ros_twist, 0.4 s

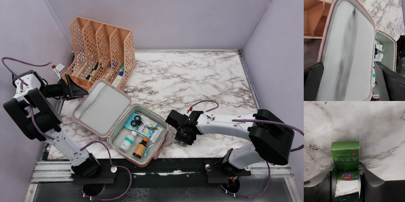R 139 -112 21, 23 -9 -97, -35 -94 1, 28. L 326 367 165, 46 -78 -42, -28 -58 77, 79. Camera -114 44 854, 49 -1 -87, -1 -100 0

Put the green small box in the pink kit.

right_twist: {linear: {x: -0.031, y: -0.043, z: 0.186}, angular: {x: -0.19, y: 0.15, z: 0.10}}
right_gripper: {position: 0.000}
left_twist: {linear: {x: 0.000, y: 0.000, z: 0.000}, angular: {x: 0.00, y: 0.00, z: 0.00}}
left_gripper: {position: 0.078}
